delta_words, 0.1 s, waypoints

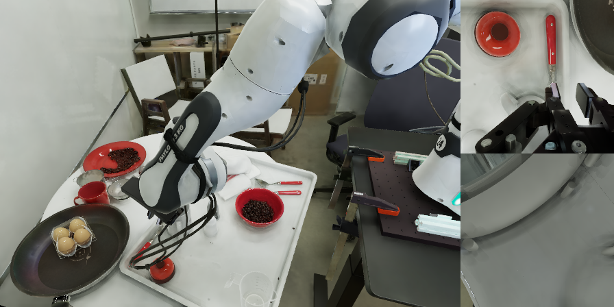R -211 598 504, -36 93 3, -82 -33 46, 22. Camera 731, 0 59 80, 100 0 0

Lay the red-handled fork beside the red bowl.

R left 19 down 29 near 17 tipright 2 open 1
